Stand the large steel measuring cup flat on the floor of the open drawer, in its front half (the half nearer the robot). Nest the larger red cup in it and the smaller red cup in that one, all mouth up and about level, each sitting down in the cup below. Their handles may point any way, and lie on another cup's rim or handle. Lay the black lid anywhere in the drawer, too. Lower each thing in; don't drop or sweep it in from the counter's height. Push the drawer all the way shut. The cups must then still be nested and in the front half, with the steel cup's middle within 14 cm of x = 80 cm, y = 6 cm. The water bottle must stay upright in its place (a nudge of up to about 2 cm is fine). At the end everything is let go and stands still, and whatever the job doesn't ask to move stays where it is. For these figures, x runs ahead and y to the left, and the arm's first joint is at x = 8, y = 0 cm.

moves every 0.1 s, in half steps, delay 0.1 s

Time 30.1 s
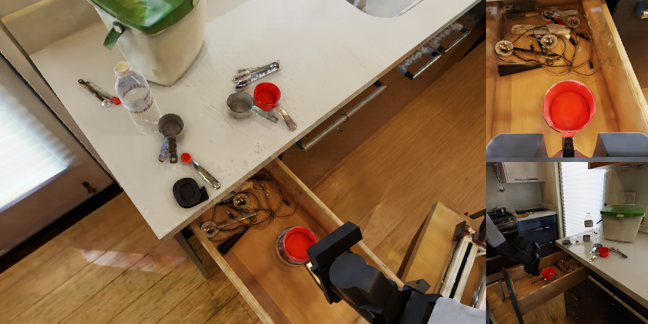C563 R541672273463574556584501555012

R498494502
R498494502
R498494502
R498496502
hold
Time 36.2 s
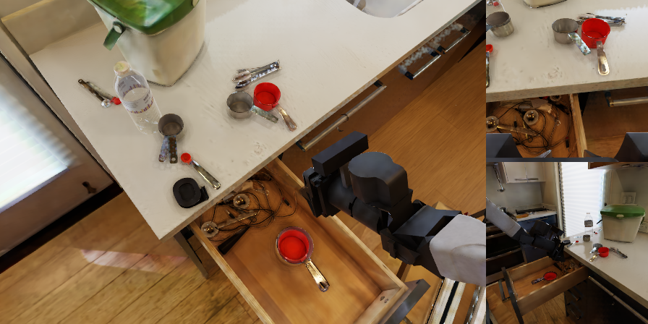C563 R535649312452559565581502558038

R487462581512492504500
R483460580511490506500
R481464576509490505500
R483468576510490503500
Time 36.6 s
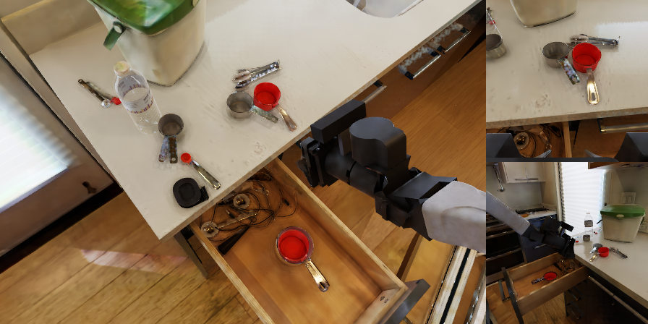C563 R533644325450555567581502559038

R483470578510492503500
R483470580509492505500
R483474580509492505500
R486480575509492505500
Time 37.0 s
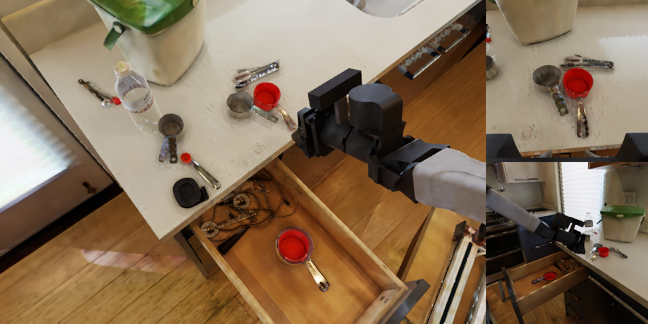C563 R531639338446551568579502561038

R485488563510492503500
R489496539506492501500
R490510525504492501500
R493518521504494501500
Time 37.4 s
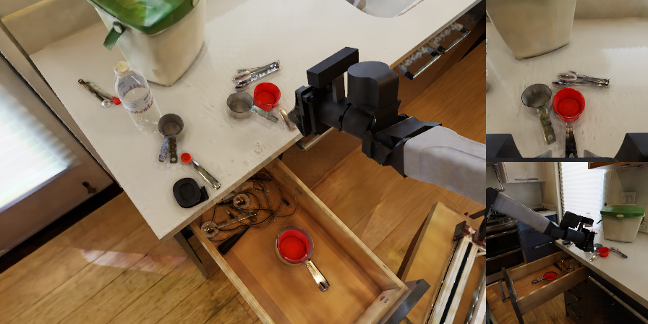C563 R529638348443547568577502563038

R495524522506496501500
R495520522506496501500
R495512520506498501500
R496506516506498501500
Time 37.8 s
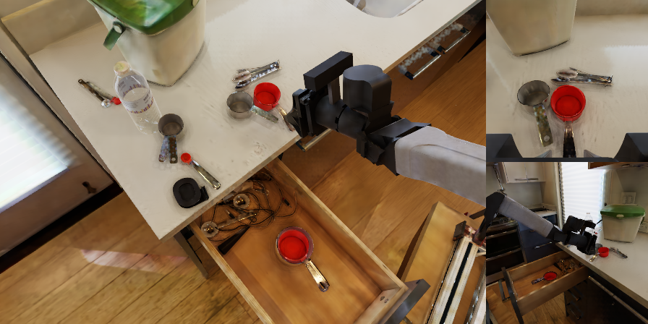C563 R529642350443547567577502564038

R496504514506498501500
R496506512506498501500
R498510512506498501500
R499510510
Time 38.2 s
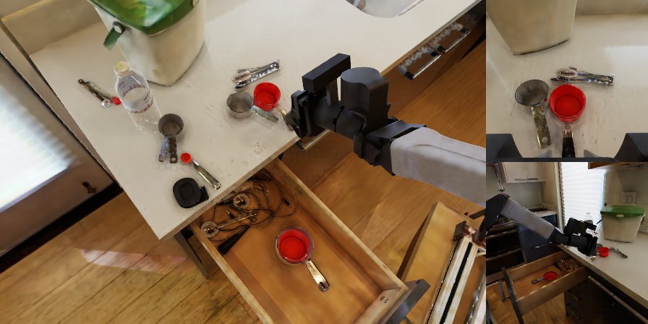C563 R529644351442546567577502564038

R501506506
R499504506
R499502506
R499502506
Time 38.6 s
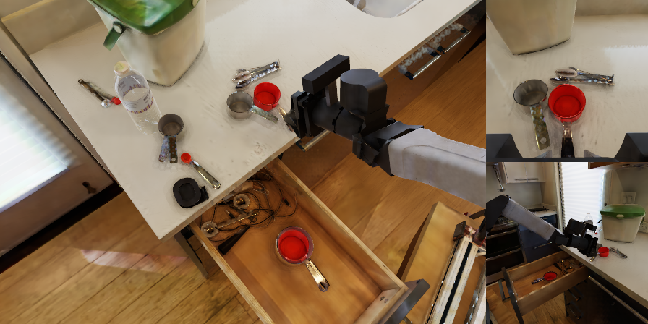C563 R529645351442546567576502564038

R499500506
hold
hold
hold
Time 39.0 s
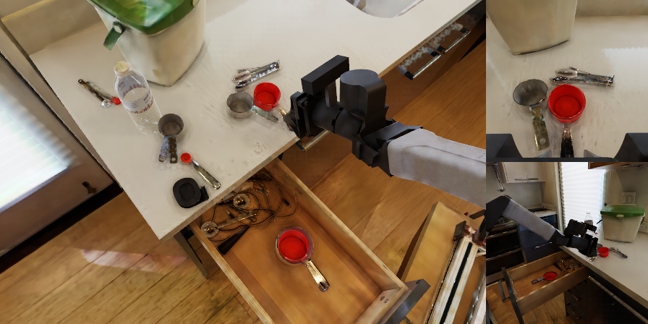C563 R528645352442545568576501565038

hold
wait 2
R494508497
R491518493498498498500
R493528489494498497500
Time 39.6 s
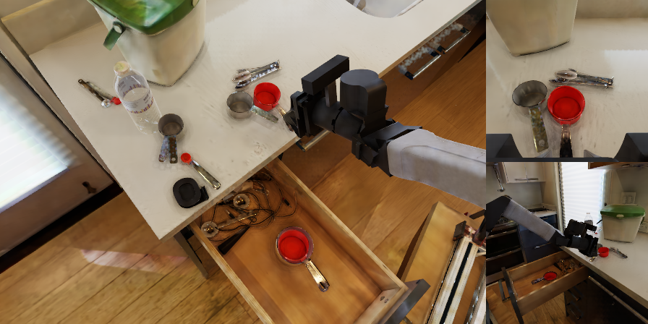C563 R528645352441544568576501565038

R496534487493498495500
R495530489494498497500
R493522489494498497500
R493520489
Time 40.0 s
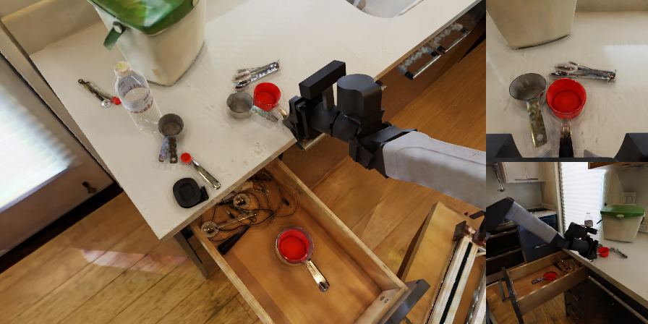C563 R529650352442546567576501565038

R493520489
R493518489496498497500
R495518489
R495516489
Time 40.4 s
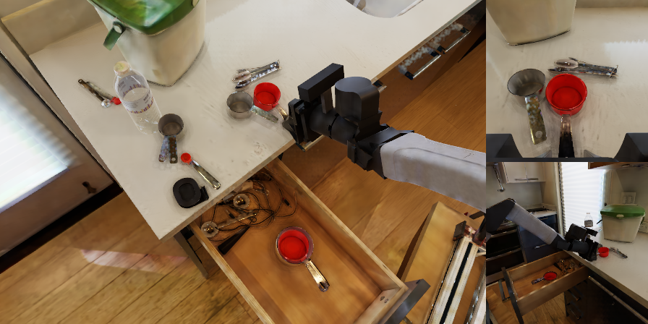C563 R529651352442547567576501565038

R493512489
R493510489
R493510489
R493508489
R493508489
R497510492
R499510492
R499510492
R499508492
R499510492
R501508494
R501508494
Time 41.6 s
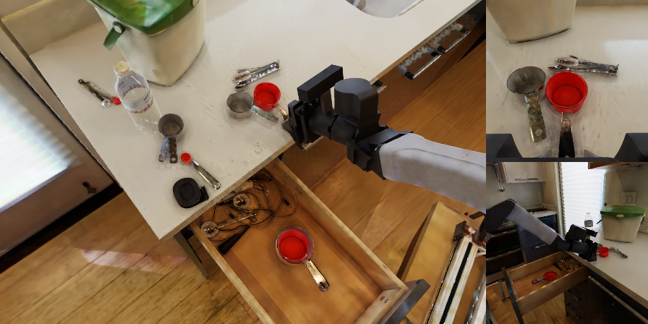C563 R529652351442548566576501565038

R501506496
R500504498
hold
hold
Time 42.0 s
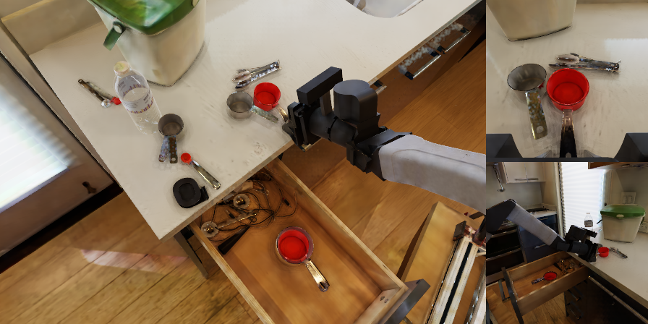C563 R529653351442548566576501565038

hold
R500500500498500498462
R500500500498500498462
R500498500500500500478
R500498502500500500483
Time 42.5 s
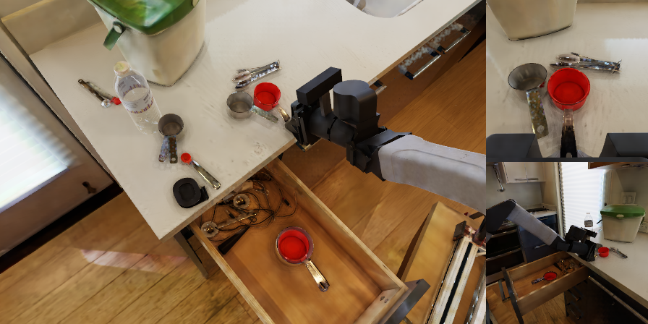C563 R529653350442548566575501566018

R500498502500500500483
R500498502500500500483
R497466506504500503490
R495432509509502507490
R503412510511504508490
R509394511513506510490
R520370505515508510490
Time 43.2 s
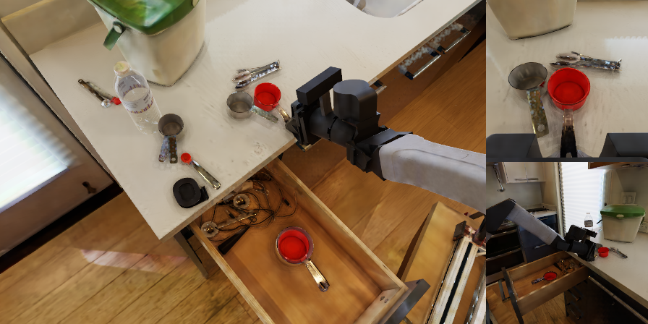C563 R529653350442550565575502566018

R529348496516512512490
R530354470517512510490
R533372452515514510490
R532400446511514508490
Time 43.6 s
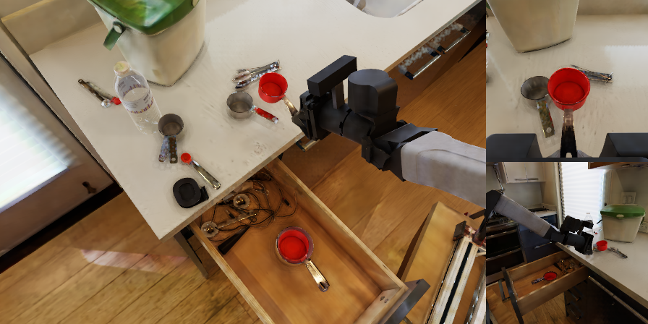C563 R531640346443547567576501564018

R529428437507512507490
R524442429505510507490
R521448424505508507490
R516450426507508505490
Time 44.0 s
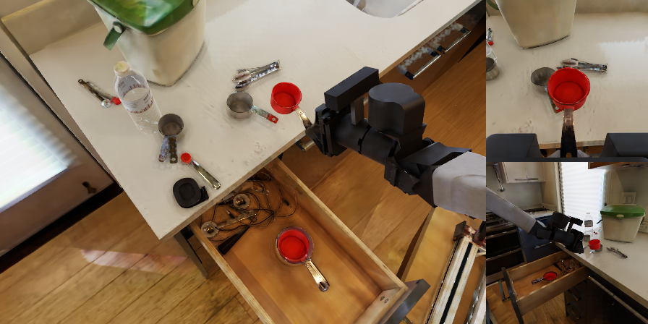C563 R536637334446549568579501562018

R514454427507506505490
R512460429507506505490
R514472431505506505490
R513484433503506505490
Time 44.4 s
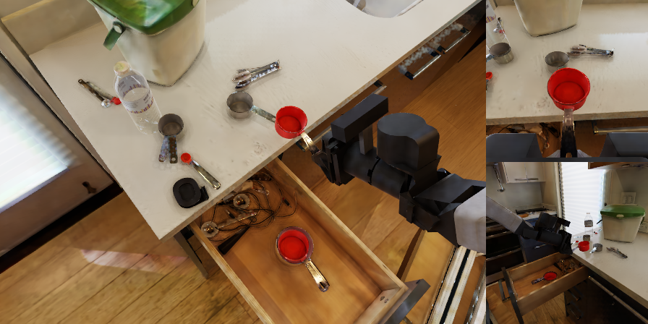C563 R538638318447552566578501562018

R512490431502506502490
R508482457503506505490
R506482456503506505490
R509488451501508504490
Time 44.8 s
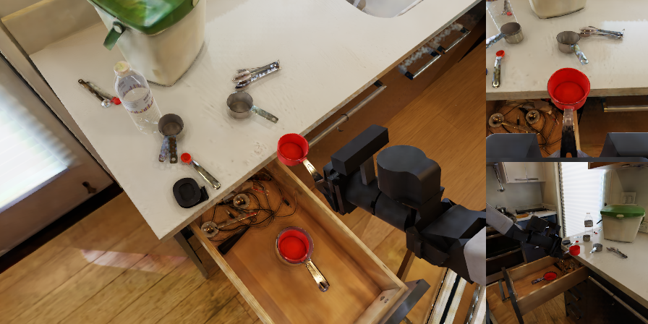C563 R540643307448557564578501563018

R509498437500506502490
R506490456501506504490
R508492457501506504490
R509496453502506502490
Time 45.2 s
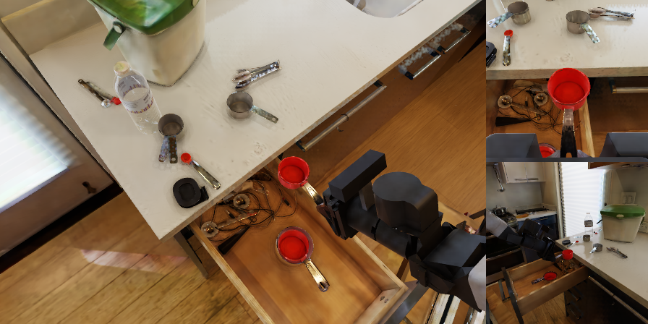C563 R541647298449561561577501564018

R507506438500506502490
R504498456501506504490
R506500458499508504490
R504502456499508504490
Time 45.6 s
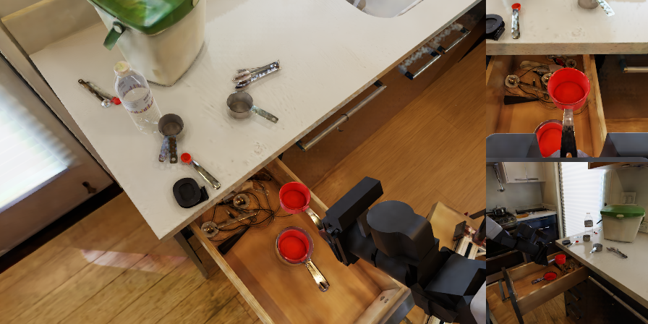C563 R542654286452567557576500565018

R504510444500506502490
R504504458499508504490
R505510466499510504490
R502514472501510504490
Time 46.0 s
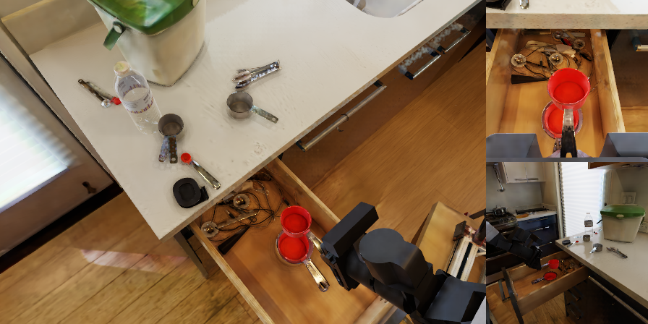C563 R543659277454571553575500566018

R502524468500508502490
R506526471498508502490
R508530483498510502490
R505524495499510504490
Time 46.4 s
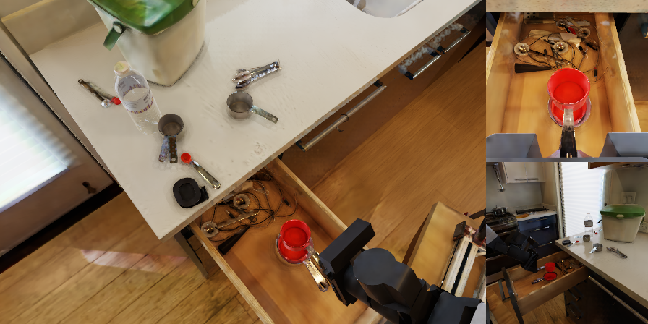C563 R544665271455573551576500565018

R502520498501508504490
R502516498501506504490
R502512500501506504490
R502506502503506505490
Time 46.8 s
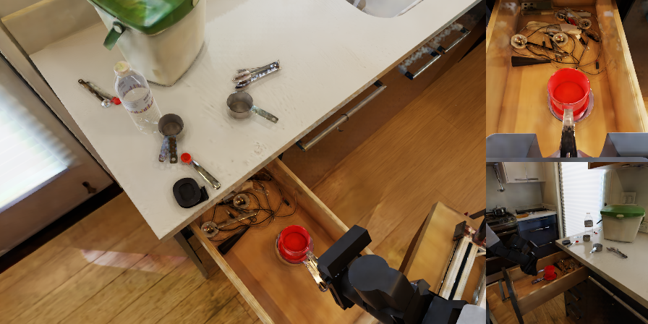C563 R544670270456574551576500565018

R499504504503506505490
R499504504503506505490
R499508504501506504490
R499504504503506505490
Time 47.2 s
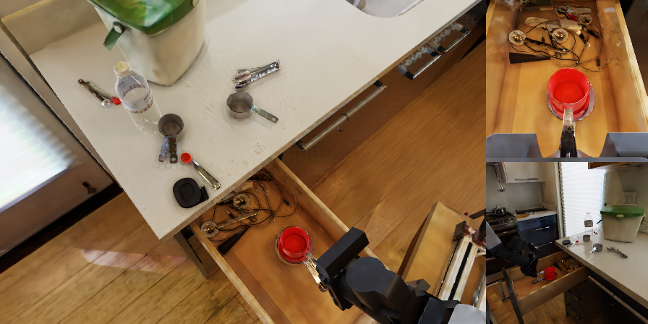C563 R544672270456574551576500565018

R499498504503506505490
R499492504503506506490
R499490506503506506490
R499490506503506506490
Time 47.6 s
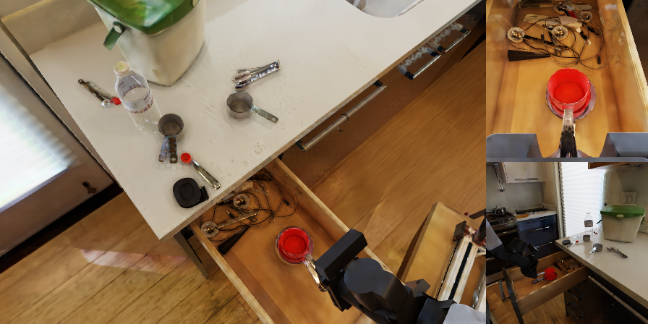C563 R544673269457574551576500565018

R497490506503506506490
R499490506503506505490
R499490506
R497490504
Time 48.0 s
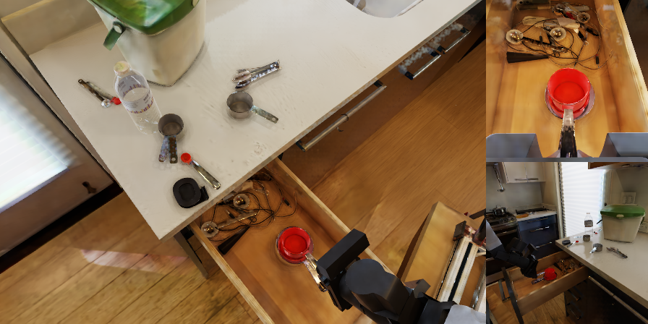C563 R544673270457574552578501563018

R495490503
R495490503
R494492503
R496494501
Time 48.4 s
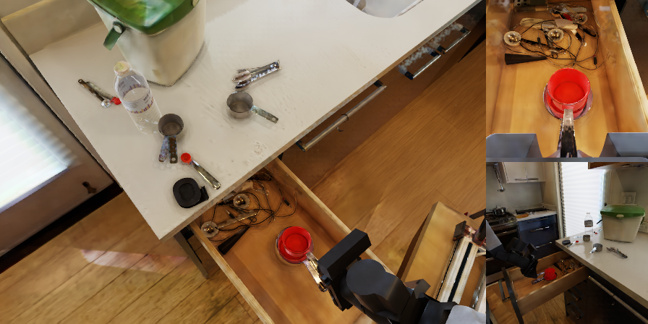C563 R544673270457573553578501562018

hold
hold
hold
hold
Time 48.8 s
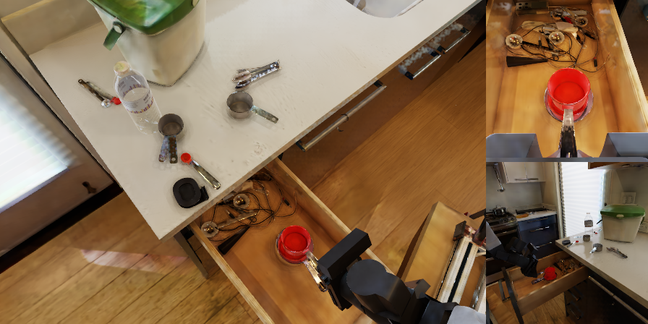C563 R544672270457572554578501562018

hold
R500502498
R501504494
R503514494498498500490
R505526495496500497490
R507538493495500495490
R514550488491500493490
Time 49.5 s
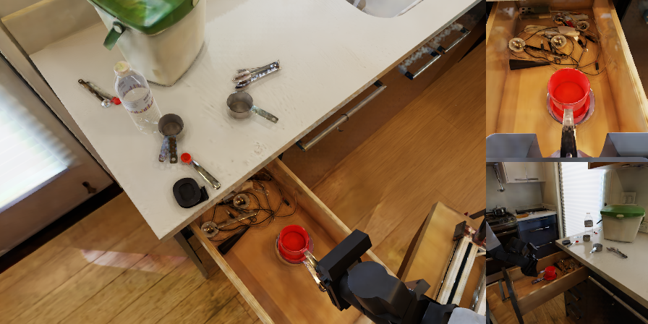C563 R543673270455571554578502563018

R514550486491500493490
R514546488491500493490
R514540488493500493490
R512534489493500495490
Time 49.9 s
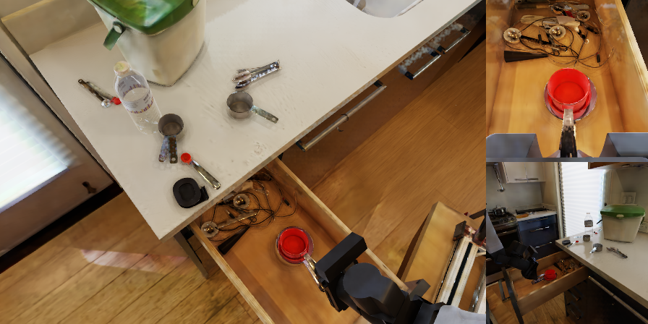C563 R544678269456573553578501563018

R509526491493500495518
R509522491493500495518
R507520491495500495517
R507520491495500495500
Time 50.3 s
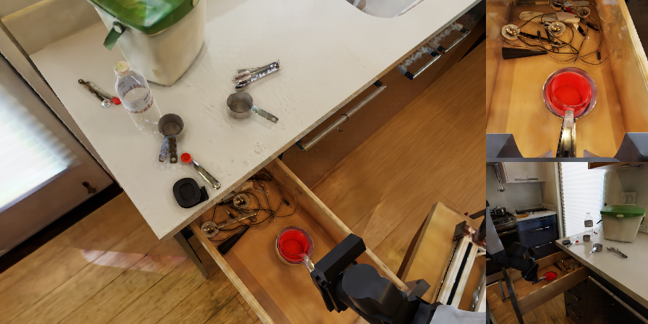C563 R544678269457573553578501562036

R507520491495500495500
R505516493
R503508496
R493490505502498502500
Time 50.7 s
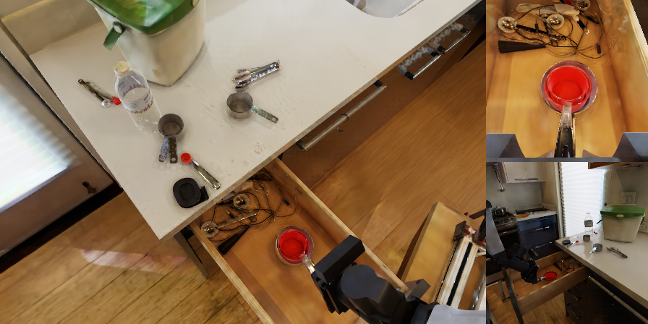C563 R545681268458575552578501562035

R484474512507496507500
R482458512507496507500
R482440510509496509500
R470418514509498509500
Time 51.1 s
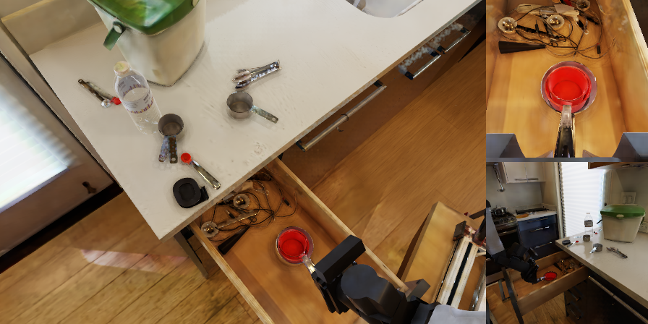C563 R545678269458574552578501562035

R459406517507498507500
R429400534509502507539
R397392560514506514539
R392402568514510514524
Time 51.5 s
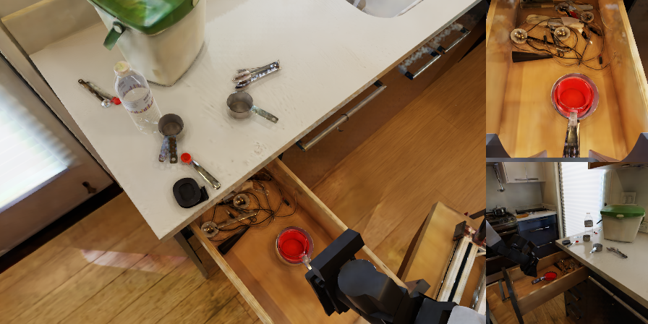C563 R537667270458575551577500564071

R407418562512510512500
R422436552509510507500
R431454547506510503500
R431456545506510503500
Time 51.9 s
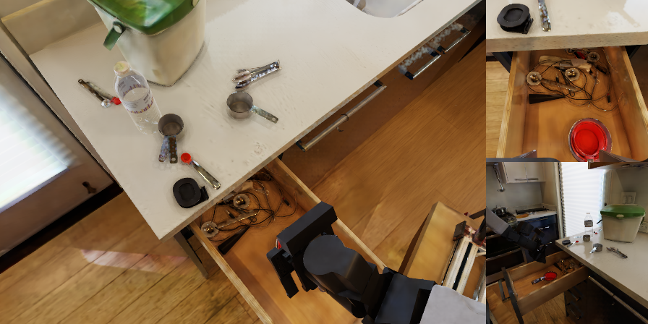C563 R523656278456571556579501561074

R427452548506510503500
R449462535506508503500
R446464537505508505500
R444468539504508501500
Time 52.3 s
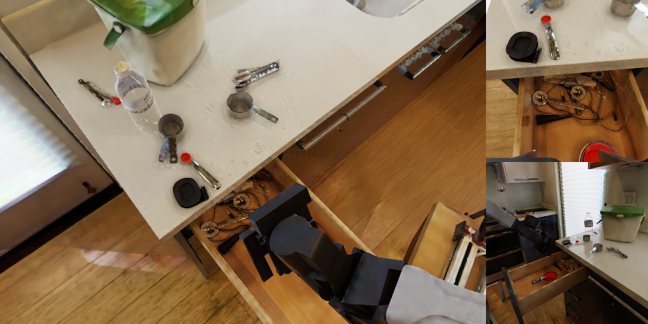C563 R514651284457570558581501558074

R431464545506508503500
R425456548507508505500
R425456548506508503500
R427458546506510503500
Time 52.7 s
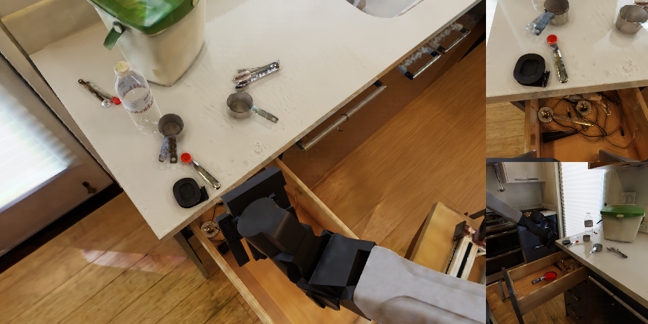C563 R502646290459569559583501556074

R425462548506510503500
R425462546506510503500
R434466541506508503500
R433468543505508505500
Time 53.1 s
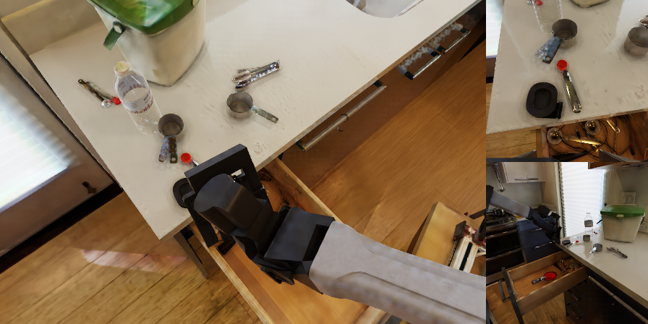C563 R491642296461569561584501553074

R431470545506508503500
R447478535506508503500
R451486532506508503500
R453490530504506501500
